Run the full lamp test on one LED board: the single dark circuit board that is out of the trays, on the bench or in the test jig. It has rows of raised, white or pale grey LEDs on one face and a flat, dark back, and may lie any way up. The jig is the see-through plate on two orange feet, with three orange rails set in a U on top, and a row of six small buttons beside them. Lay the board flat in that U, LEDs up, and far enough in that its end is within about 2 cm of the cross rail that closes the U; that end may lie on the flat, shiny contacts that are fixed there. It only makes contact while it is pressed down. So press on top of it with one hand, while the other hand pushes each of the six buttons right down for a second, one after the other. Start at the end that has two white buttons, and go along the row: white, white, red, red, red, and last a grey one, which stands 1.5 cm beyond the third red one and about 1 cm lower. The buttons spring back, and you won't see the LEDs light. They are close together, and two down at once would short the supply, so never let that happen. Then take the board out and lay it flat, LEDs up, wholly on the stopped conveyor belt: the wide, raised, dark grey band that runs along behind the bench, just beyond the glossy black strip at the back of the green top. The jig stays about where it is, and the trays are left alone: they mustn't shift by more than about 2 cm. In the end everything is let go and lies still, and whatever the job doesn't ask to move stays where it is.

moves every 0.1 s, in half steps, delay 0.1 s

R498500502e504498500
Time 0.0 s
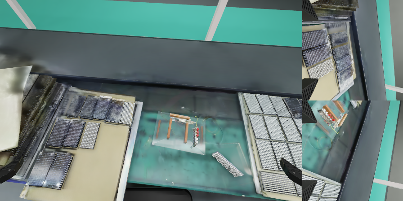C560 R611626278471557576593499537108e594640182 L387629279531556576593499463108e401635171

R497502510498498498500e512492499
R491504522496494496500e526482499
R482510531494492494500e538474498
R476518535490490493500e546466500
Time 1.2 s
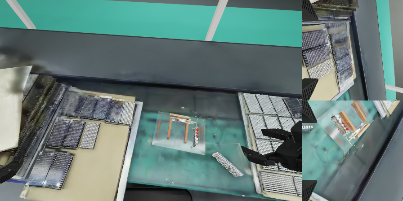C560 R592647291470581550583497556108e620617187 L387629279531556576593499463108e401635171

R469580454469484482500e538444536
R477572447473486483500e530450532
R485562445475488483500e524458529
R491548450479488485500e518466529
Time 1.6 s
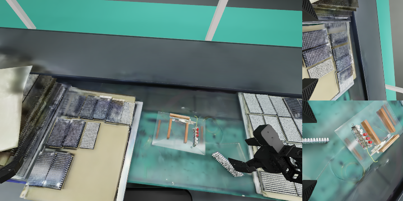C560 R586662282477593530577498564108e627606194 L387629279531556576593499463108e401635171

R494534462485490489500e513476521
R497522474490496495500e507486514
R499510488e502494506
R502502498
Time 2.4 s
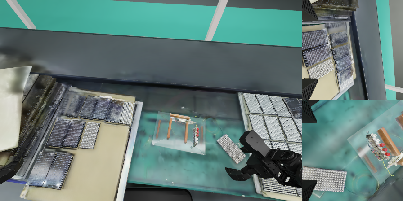C560 R585668275482596520574500568108e629601198 L387629279531556576593499463108e401635171

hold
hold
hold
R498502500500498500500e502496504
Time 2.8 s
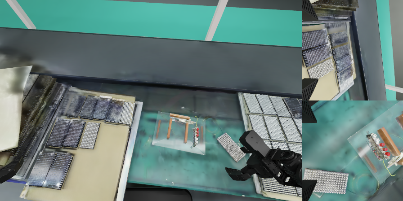C560 R585668275482596520574500568108e629601198 L387629279531556576593499463108e401635171

R488506503496494502500e507486516
R474512503492490504500e512474535
R464516506488486505500e515462553
R460520504484484507500e514450569
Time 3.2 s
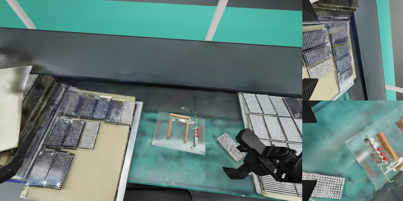C560 R581670276479597515570504571108e631597203 L387629279531556576593499463108e401635171

R460522506482486507500e510440580
R464526502478490503500e505432590
R476528507478494499500e495424598
R491526517480500497500e483422597
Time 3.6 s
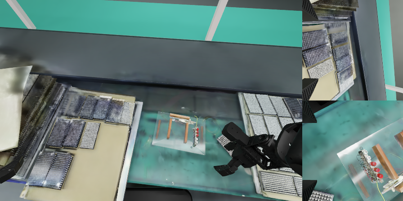C560 R573674277474597500563517575108e632585220 L387629279531556576593499463108e401635171

R501530522482506493500e473420598
R522526537487510487500e461416594
R535522552493514484500e451420589
R549518563497518480500e444426581
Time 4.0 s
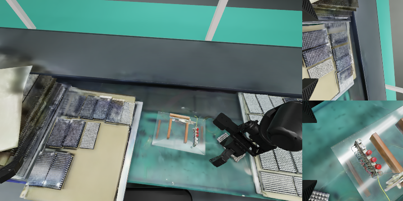C560 R573679283478597490568522569108e626568239 L387629279531556576593499463108e401635171

R558510573503518478500e438434573
R560504579507518476500e437442561
R560496577509516478500e443452551
R552492571511512481500e450462539
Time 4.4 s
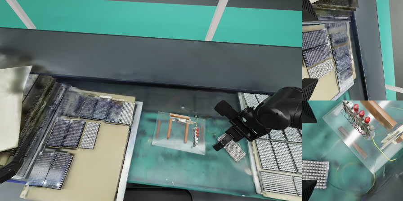C560 R584680298492600495580510559108e615555253 L387629279531556576593499463108e401635171

R543492554509510485500e461472526
R526494533506504492500e477484515
R511498513e490494505
hold
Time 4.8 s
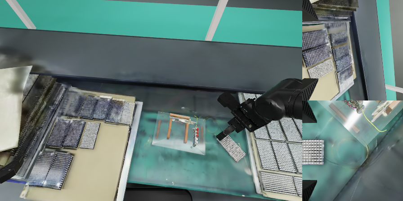C560 R591679308500600500584500555108e607550258 L387629279531556576593499463108e401635171

hold
hold
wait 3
R500512498500500500477
R500522498500500500477
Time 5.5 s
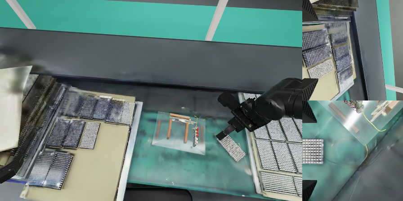C560 R591679308500600501583500555106e607550259 L387629279531556576593499463108e401635171

R502526496500502500481
R502522498500502500491
R500520498
R498518498
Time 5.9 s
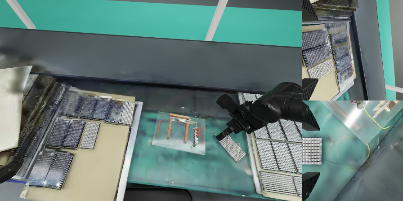C560 R591683308500600501584499555085e607553260 L387629279531556576593499463108e401635171

R498516498
R498514500
R498512500
R498512500
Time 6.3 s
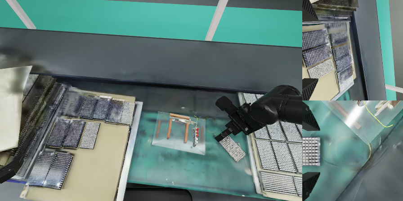C560 R591687307500600501584499554085e607554261 L387629279531556576593499463108e401635171

R500510500
R500510500
R498508500
R498508500
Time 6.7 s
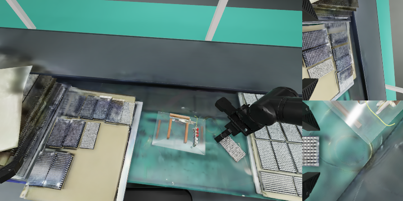C560 R591689307500600500584499555085e607556262 L387629279531556576593499463108e401635171

R498506500
R500506500
R498506500
R498506500
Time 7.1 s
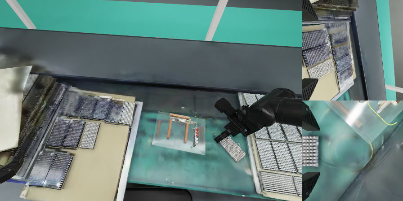C560 R592690307500600501584499555085e607556262 L387629279531556576593499463108e401635171

R498506500
R498504502
R498504502
R498504502
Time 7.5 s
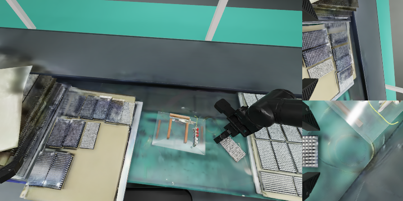C560 R592691307500600500584499554085e607557262 L387629279531556576593499463108e401635171

R498506500
R498506500
R498504500
R498504502
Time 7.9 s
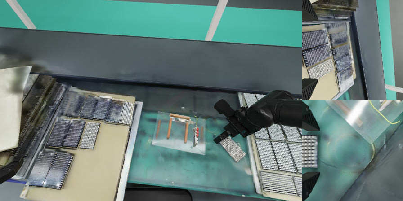C560 R592692306500600500584500554085e607558263 L387629279531556576593499463108e401635171

R498504502
hold
hold
hold
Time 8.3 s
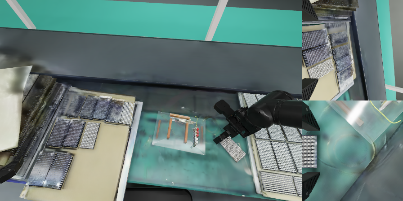C560 R592693306500600501584500554085e607558263 L387629279531556576593499463108e401635171

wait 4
R500500500500500500463
R500500500500500500463
R500500500500500500472
R502502496500500500481
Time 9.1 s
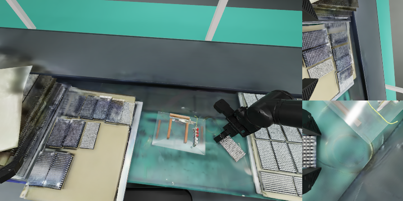C560 R591692307500600501584499555068e607558263 L387629279531556576593499463108e401635171

R502500498500500500481
R502500498500500498481
R502488498
R502476498
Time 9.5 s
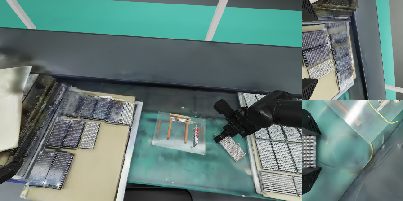C560 R591692307500600501584499554068e607558263 L387629279531556576593499463108e401635171

R498468504
R496468504
R496468504
R496466504
